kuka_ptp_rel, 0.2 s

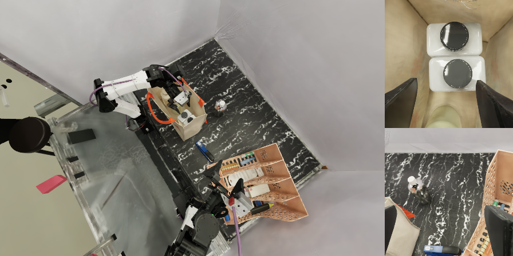R joints 29 47 90 -49 12 16, 201 -222 458, 96 28 -10, 25 -94 -23, 91. L joints -11 73 70 -61 50 58, 233 142 219, 13 -81 -57, -99 -16 -1, 58. Camera 91 -147 1044, 14 21 -97, 83 -55 0

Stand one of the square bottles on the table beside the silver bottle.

L: PTP_REL {A1 -0.94, A2 0.31, A3 -0.27, A4 0.23, A5 -0.10, A6 0.11}
L: GRIP(57.9)
